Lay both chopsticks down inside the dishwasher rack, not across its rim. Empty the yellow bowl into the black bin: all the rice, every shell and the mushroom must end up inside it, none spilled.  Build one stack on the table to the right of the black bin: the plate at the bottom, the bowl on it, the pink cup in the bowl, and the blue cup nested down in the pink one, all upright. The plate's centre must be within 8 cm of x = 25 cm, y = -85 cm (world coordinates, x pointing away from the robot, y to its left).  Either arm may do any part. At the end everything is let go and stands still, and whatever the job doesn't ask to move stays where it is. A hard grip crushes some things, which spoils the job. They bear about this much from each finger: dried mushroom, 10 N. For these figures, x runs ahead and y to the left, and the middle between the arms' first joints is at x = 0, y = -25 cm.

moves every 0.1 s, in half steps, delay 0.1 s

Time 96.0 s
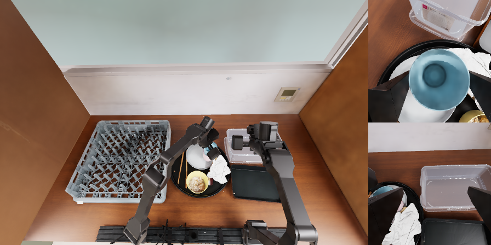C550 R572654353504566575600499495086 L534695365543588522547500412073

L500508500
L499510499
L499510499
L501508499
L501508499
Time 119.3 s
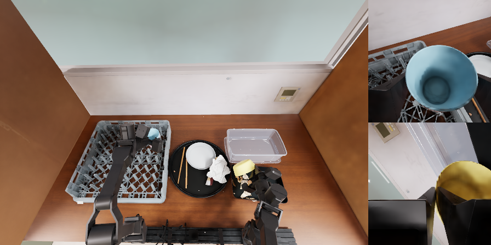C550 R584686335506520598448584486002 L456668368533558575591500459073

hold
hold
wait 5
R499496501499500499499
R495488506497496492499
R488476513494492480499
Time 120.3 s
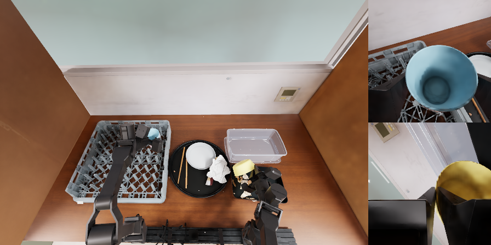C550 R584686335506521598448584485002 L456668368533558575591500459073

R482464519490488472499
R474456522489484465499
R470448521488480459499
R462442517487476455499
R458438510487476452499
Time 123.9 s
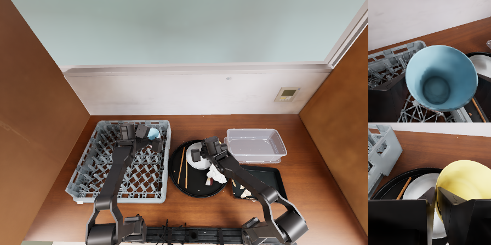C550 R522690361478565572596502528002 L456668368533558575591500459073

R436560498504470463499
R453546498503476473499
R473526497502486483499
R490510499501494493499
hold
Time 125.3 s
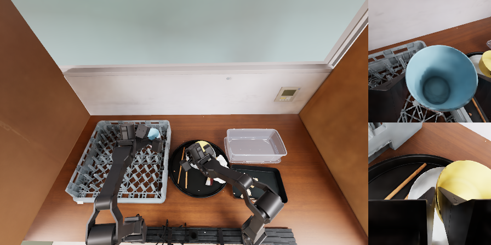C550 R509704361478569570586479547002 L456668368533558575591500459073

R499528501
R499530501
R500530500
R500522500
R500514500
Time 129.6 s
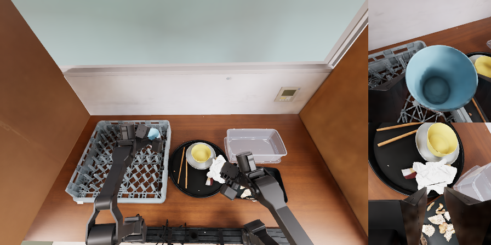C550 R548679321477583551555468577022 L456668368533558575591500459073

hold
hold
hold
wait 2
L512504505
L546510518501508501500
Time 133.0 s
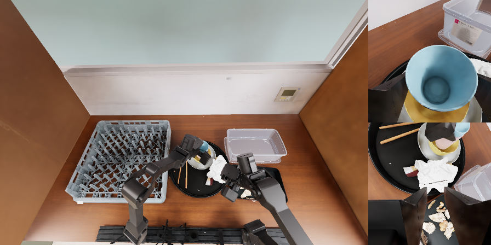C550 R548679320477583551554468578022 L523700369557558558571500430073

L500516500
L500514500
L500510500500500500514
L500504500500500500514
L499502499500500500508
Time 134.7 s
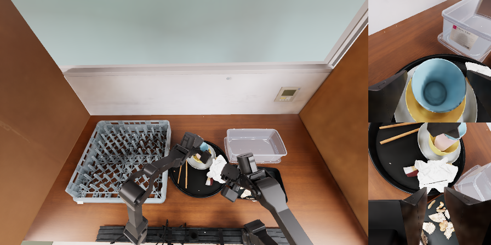C550 R548679320477583551554468578022 L523695369557558558571500430085

L501476501
L501472501
L501474501
L500486500
L500496500
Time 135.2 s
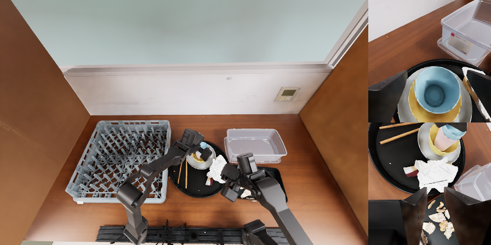C550 R548679320477583551554468578022 L523689369557558558571500430085

hold
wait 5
L496500502499498501500
L481500509494494503500
L461500521490486505500
L439500531485478505500
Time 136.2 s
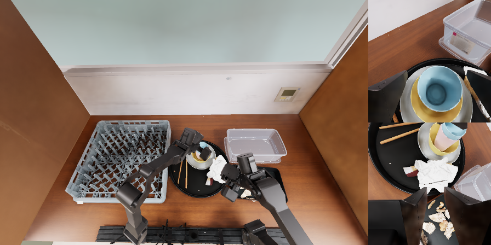C550 R548679320477583551554468578022 L521689370555560558573500432085

L421500533480470506500
L404500534478466509500
L389498531475462509500
L379494525472458510500
L373492513472456510500
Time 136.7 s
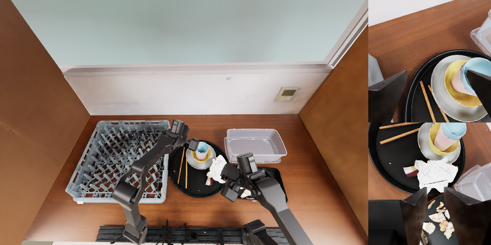C550 R548679320477583551554468578022 L498688378534574558589494455085

L371488501472456510500
L369486491472456510500
L376480481472456510500
L384480472473460508500
L397482467478464507500
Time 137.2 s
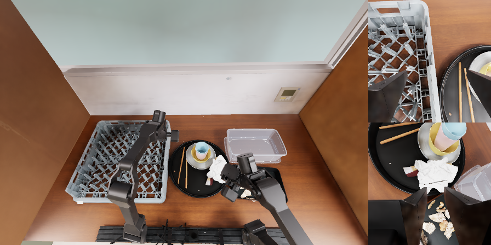C550 R548679320477583551554468578022 L466684377506589546600496494085

L412482465480468506500
L428482469485474505500
L449484475489480503500
L471492484493488502500
L490496493
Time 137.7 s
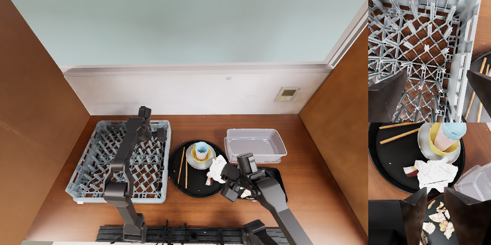C550 R548679320477583551554468578022 L448680369494594533599501517085

hold
hold
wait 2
R497502506
R488512522500496494500
R476526541497492486500
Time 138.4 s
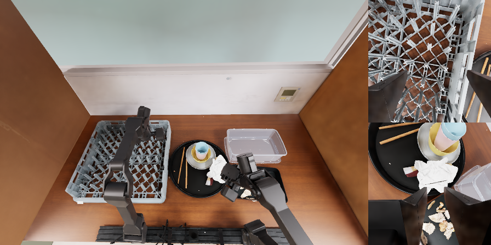C550 R547679320478583550554467578022 L447680369493595532598501518085

R461538554498490479500
R447550563499488472500
R433564563500486470500
R423574557502486469500
R420578546504486469500
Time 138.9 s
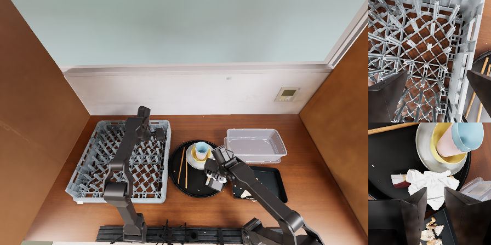C550 R535692334491587548537459583022 L447680369493595532598501518085

R421578533507486471500
R431570521509486476500
R447558511506490481500
R466536504504494487500
R487514502
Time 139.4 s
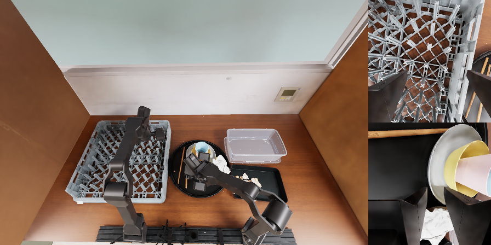C550 R519708340503585552517448584022 L447680369493595532598501518085

hold
hold
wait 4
R499510504
R498522509
R495528512
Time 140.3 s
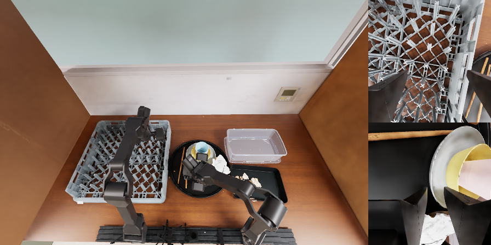C550 R518710341505585552516448584022 L447680369493595532598501518085

R496528510
R498526511
R499528513
R498528514
R499522510
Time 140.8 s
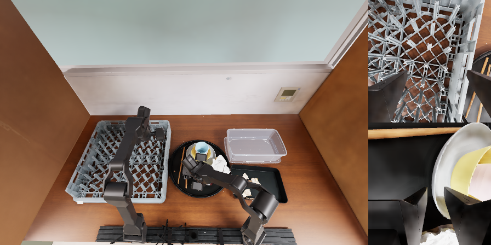C550 R517717344505585553516447584022 L447680369493595532598501518085

R499514507
R500512506
R500512506
R499510507
R499506501499500501478
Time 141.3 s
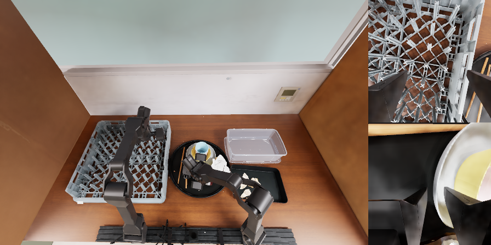C550 R517721346505585552516448584022 L447680369493595532598501518085

R500504500499500501478
R499500499500500500493
hold
hold
hold
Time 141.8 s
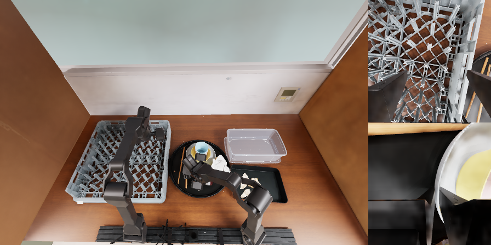C550 R517721346505585552516448584003 L447680369493595532598501518085

R493492505
R488482508
R482474508
R485476508
R490474505
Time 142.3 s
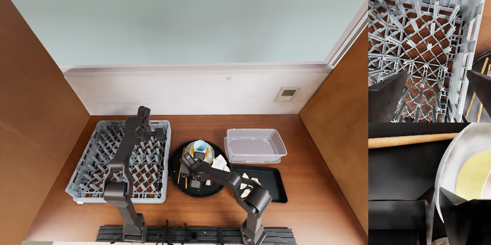C550 R515718347505586552516448584003 L447680369493595532598501518085

R499472501
R500468500
R500472500
R499484501
R500494500
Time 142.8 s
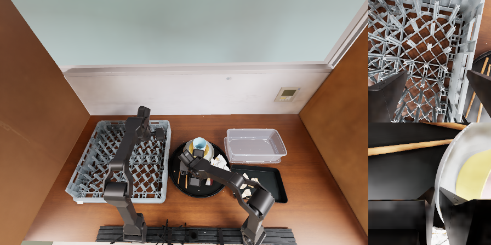C550 R514712347505586551515448584003 L447680369493595532598501518085

hold
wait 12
R513484515
R550442543499504501498
R603386571499510501498
R646346572499512501498
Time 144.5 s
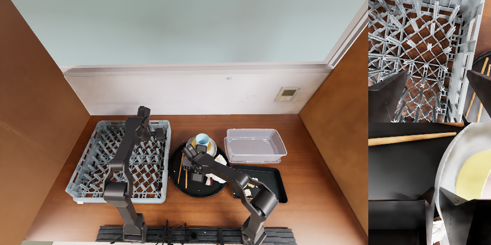C550 R520704353505586551518449584003 L447680369493595532598501518085

R665338549500512500498
R652358518503510500498
R602406499
R539462496
R504492498
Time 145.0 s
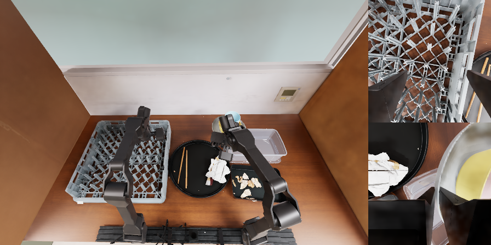C550 R553673362509585551525448582003 L447680369493595532598501518085

hold
hold
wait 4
R507500501
R524504503499504499498
R548510504497506500498
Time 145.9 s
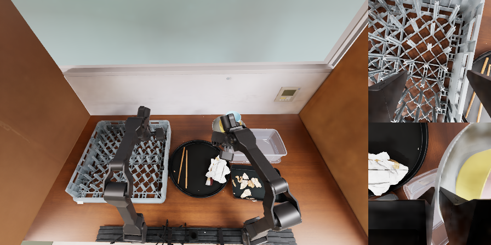C550 R553672362509586551526449582003 L447680369493595532598501518085

R574514503496508499498
R595520501496510499498
R612520494497512500498
R625522485496514502498
R636524473496514502498
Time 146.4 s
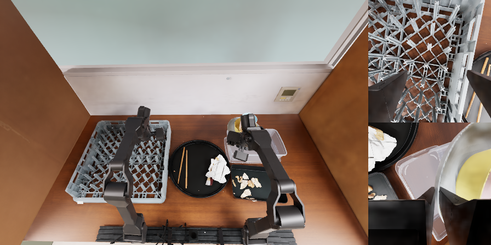C550 R576677361513587547534451581003 L447680369493595532598501518085

R643524463497516500498
R644526450499516501498
R640524436499518501498
R636522424501518501498
R627522416503516500498
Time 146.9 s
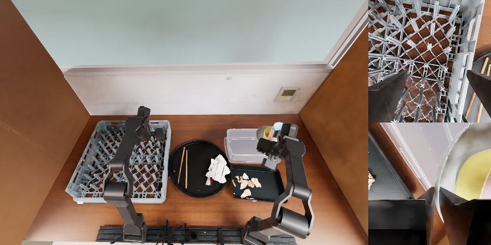C550 R611683349518588543547453575003 L447680369493595532598501518085

R614522409503516500498
R600520407503514500498
R584518409504514498498
R570514415503512497498
R555512423503512497498
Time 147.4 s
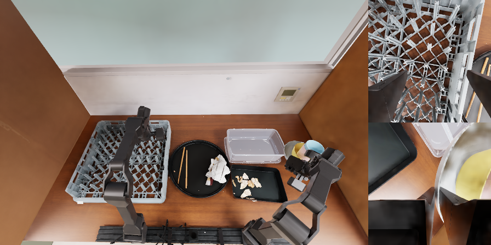C550 R637687326524587543557451566003 L447680369493595532598501518085

R541510438503508497498
R528508452503506497498
R516502474
R504500490
hold
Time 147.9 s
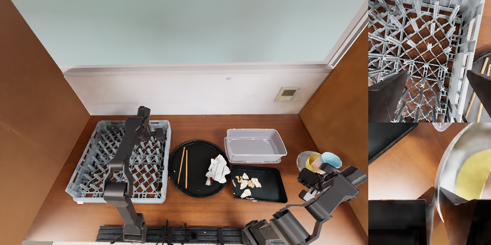C550 R645689314529585543560449561003 L447680369493595532598501518085

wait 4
R506516500500498500498
R517552494499490501498
R522594485499482501498
R520616478500478500498
R510608477501478501498
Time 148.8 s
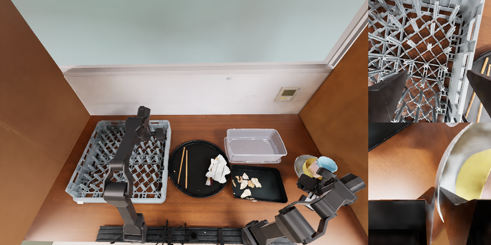C550 R648702312524586546555449566003 L447680369493595532598501518085

R504572481501486501498
R500530492501494499498
R500506500
hold
hold
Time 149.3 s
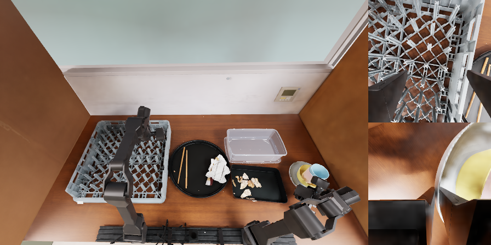C550 R649714309521585549549448570003 L447680369493595532598501518085

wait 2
R500512500
R500524500
R499530499
R500528500
R500526500
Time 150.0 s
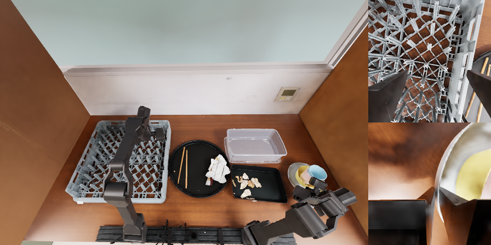C550 R649718309521585549549448570003 L447680369493595532598501518085

R500520500
R500514500
R500510500
R499510499
R499506499499500501520
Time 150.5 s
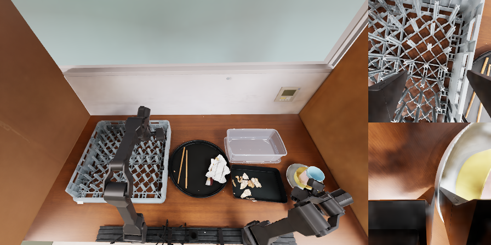C550 R649722309521585549549448570003 L447680369493595532598501518085

R500504500499500501520
R501500501500500500516
hold
R499504499
R499504499
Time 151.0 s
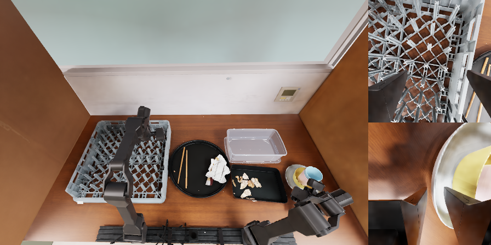C550 R649722309521585549549448570022 L447680369493595532598501518085

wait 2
R495490493
R494478489
R494474486
R495474490
R500470494
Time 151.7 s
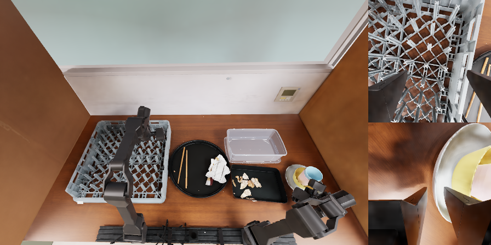C550 R648718307521585549550448570022 L447680369493595532598501518085

R499470499
R499470499
R501474499
R501474499
R500472500
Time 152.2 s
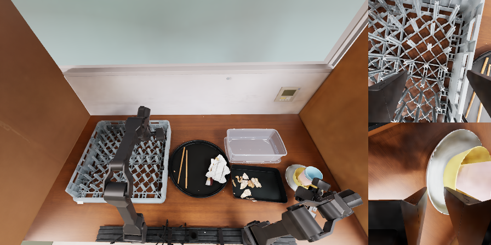C550 R647712307521585549550448570022 L447680369493595532598501518085

R500472500
R501484501
R501494501
hold
hold
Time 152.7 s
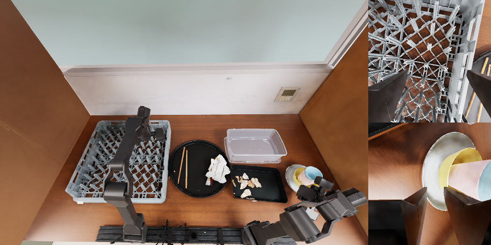C550 R648708307521585549550448570022 L447680369493595532598501518085

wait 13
L514506499499502499500
L555520496494508497500
L604538490487516496500
L642554476481520496500
L660562460480522498500
L658562444482522499500
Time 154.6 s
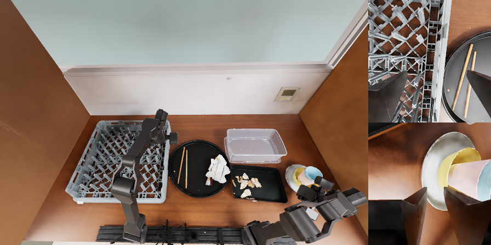C550 R648707307521585549549448570022 L469688365498597524600501507085

L640558436483522501500
L609548440486518503500
L565532459492510503500
L526514483
L504502498
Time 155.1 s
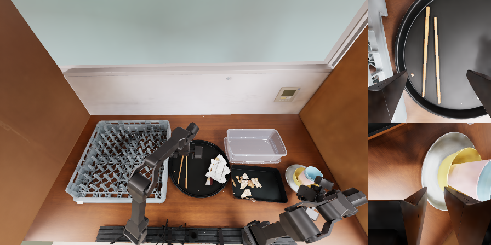C550 R648707307521585549549448570022 L496699352499599513600502492085

hold
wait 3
L499512499496500502495
L499524499492500500495
L500530497492500500500
L500530497493500499500
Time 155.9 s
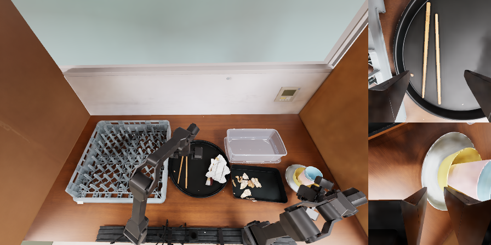C550 R648707307521585549549448570022 L496702352498600509600502493079

L500520497
L501522499494500500495
L501526499493500502495
L500530497493502502494
L500528497494502500500
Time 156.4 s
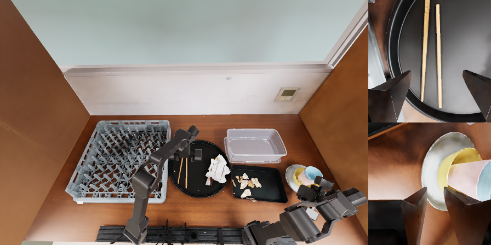C550 R648707307521585549549448570022 L496708352498600504600502493073

L501530499493500499500
L503532497493500499500
L500530497494500500500
L500528497
L500528500
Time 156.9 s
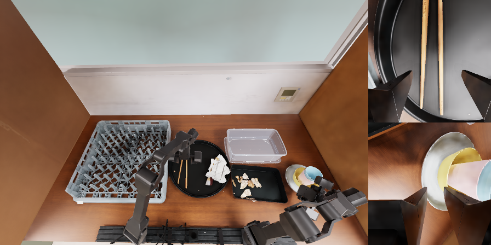C550 R648707307521585549549448570022 L496716351498600499600502492070

L500526500
L500524500
L501520499
L501518499
L501516499
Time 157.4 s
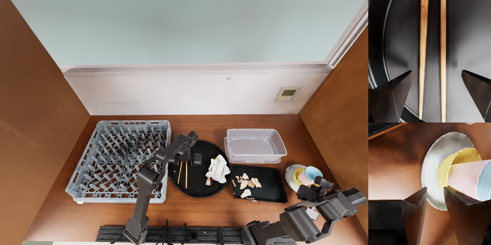C550 R648707307521585549549448570022 L496721351498600499600502492070

L499514499
L500512500
L501508499500500500495
L501502499500500500495
L500502500499500499490
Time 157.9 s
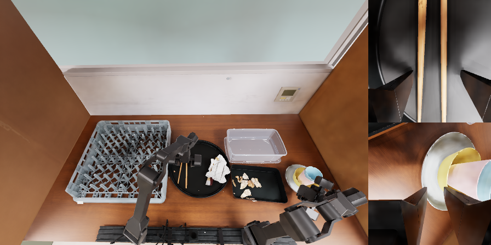C550 R648707307521585549549448570022 L496724351498600499600501492064

L499502499499500501490
L499500499499500501490
L500500500500500500490
L501502499500500500490
L500500500500500500490
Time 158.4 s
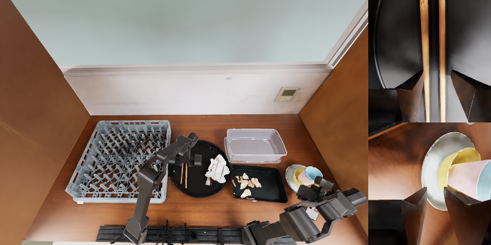C550 R648707307521585549549448570022 L496724351498600499600501492039

L499500499500500500490
L500500500499500499490
L497500500499500501490
L501500501500500500490
L499500501500500500493
